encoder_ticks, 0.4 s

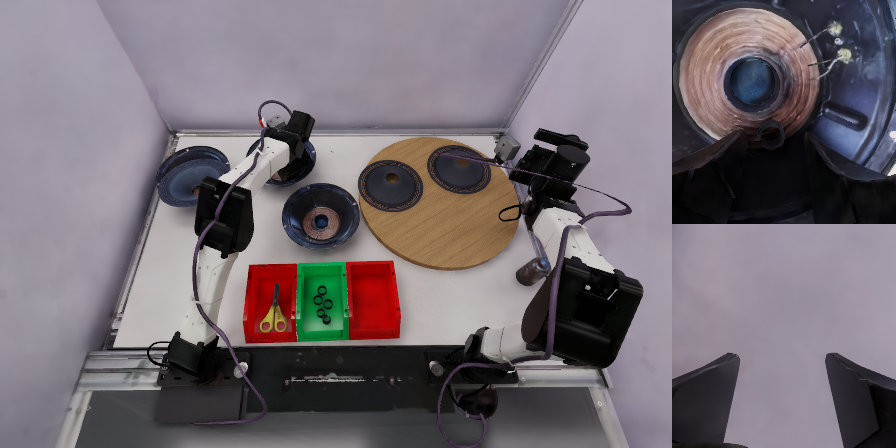R joints -22 84 56 15 1 -88, 425 -514 272, 90 -38 -23, 20 -12 97, 70. L joints -22 143 127 -45 -25 -51, 558 134 61, 57 24 -79, 54 -83 14, 45. Camera -112 10 856, 51 -1 -86, -1 -100 0
1803,3002,2681,2216,2064,1049,70,1799,3677,3491,1538,1760,1470,45

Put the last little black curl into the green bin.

1803,3002,2681,2216,2064,1049,70,1802,3682,3493,1539,1763,1473,45
